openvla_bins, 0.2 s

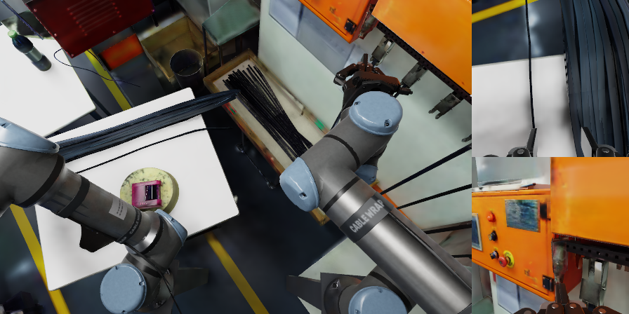R 310 -235 677, 26 -86 44, 97 22 -12, 0. L -750 40 1069, -13 36 93, -28 -91 31, 45. Camera 1071, -4 -36 -93

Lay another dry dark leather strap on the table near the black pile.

128 128 128 128 128 128 0 160 101 133 140 128 151 130
